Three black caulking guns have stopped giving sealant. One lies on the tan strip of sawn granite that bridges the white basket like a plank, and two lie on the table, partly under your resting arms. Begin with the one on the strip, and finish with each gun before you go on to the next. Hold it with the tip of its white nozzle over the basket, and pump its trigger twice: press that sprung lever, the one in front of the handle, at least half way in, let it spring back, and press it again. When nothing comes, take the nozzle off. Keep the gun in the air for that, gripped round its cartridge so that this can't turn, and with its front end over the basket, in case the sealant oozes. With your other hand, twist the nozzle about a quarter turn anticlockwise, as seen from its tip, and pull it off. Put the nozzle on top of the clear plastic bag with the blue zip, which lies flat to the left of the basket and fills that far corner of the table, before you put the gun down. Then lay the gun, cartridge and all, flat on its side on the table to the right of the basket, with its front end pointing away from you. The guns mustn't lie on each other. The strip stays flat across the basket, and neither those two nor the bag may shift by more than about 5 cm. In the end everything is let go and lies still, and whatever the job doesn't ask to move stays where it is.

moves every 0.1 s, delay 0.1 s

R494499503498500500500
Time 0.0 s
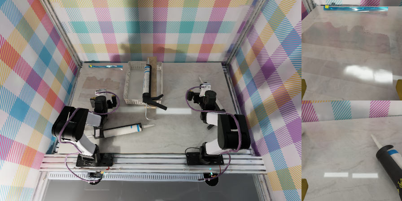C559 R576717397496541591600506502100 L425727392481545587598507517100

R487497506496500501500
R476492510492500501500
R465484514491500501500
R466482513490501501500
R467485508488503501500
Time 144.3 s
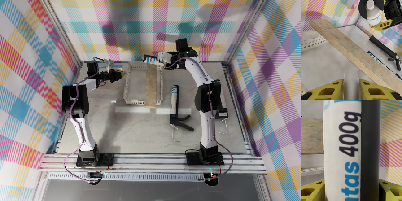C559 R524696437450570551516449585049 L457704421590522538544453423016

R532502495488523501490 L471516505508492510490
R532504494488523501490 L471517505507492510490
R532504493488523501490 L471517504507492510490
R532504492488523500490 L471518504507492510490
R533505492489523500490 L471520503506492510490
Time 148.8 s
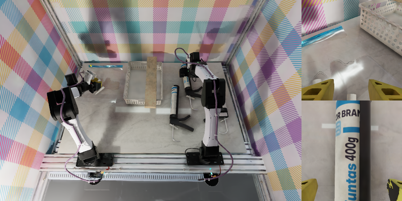C559 R566732441495587548600503504077 L415720420557541571578499437037

R515545468482504495500 L500498501
R513532468483504496500 L501503499
R509516468485502498500 L501503499
R504492470489501499500 L501502500
R502477472493500499500 L500502500
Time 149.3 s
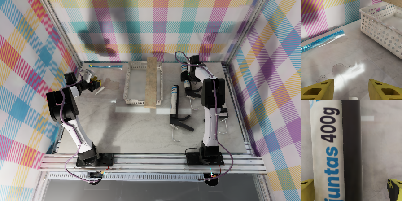C559 R570739435500592539600499500077 L415718420557541571578499438037

R502468473494500499500 L500502500
R501464477497500500500 L501502500
R500462481 L501502500
R500466482 L500502500
R500470482 L500502500
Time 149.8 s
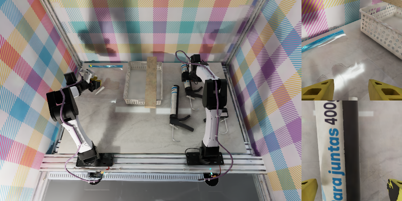C559 R570733431501593537600499500077 L415718420557541571578499438037

R500474483 L500502500
R500475483
R500475484
R500473485
R500472485
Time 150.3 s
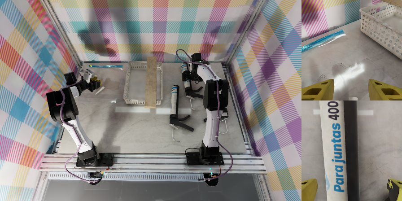C559 R570730429501593535600499500077 L415718420557541571578499438037

R499474487
R499477488
R499479489
R499480490
R499480491
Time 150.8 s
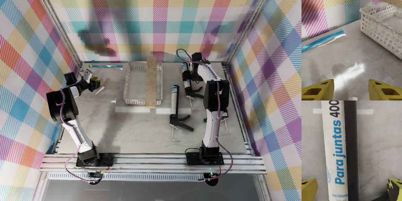C559 R570728428501594535600499500077 L415718420557541571578499438037

R499480491
R499481492
R499487495
R499496497
R499503499
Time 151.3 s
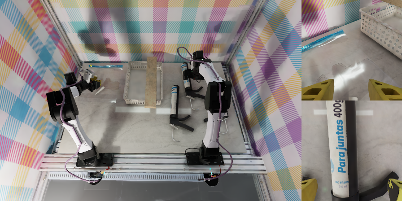C559 R570722426501593535600499500077 L415718420557541571578499438037

R499503500
R499503502
R499503502
R499503502
R499503502
R499502502
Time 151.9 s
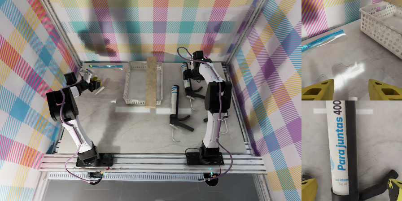C559 R570722425501594535600499500077 L415718420557541571578499438037

R499502502
R499502502
R499502502
R499502502
R500502502
R500503502
R500503501
R500503501
R500503501
R500503501
hold
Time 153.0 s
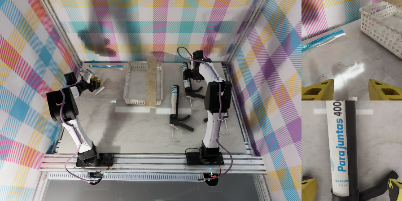C559 R570723425501594535600499500077 L415718420557541571578499438037

hold
hold
